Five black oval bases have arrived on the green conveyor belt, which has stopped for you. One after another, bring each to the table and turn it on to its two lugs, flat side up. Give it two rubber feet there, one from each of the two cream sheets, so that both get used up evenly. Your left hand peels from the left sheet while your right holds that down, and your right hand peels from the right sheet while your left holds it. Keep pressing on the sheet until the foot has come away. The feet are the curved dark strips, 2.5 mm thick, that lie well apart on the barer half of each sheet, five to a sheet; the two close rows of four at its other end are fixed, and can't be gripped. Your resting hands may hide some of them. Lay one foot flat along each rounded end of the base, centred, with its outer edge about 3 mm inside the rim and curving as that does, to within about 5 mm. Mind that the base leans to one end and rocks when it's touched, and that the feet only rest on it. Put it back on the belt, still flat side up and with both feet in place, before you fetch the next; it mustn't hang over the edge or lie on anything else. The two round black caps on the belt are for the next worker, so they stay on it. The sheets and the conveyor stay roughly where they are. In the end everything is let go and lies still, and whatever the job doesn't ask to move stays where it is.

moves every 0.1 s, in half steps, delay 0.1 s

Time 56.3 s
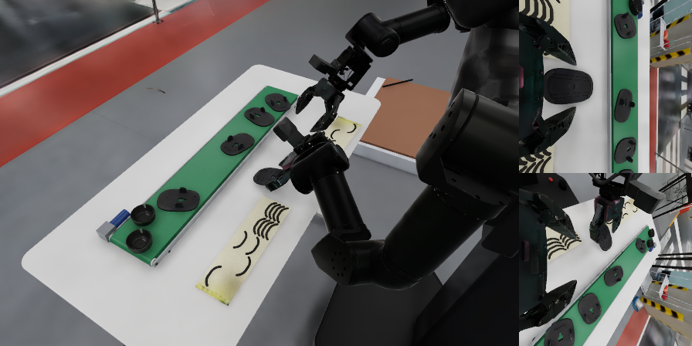C546 R533678468441577476463501593097e648595497 L507698436444575535552499585096e554644331

L504510499
L504506499500500500489
L502502498500500500489e481494495
L504502499500500500487e477492494
L496500499500500502492
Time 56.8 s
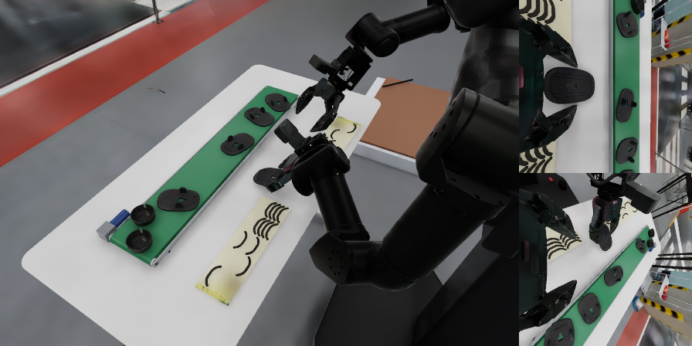C546 R533678468441577476463501593097e648595497 L508700436444575535552499586088e552643330

L502500502500502500492
L504502501500500498495
L502500500500500500488
L500500500500500500489e480492499
L498500500500500500490e480492499
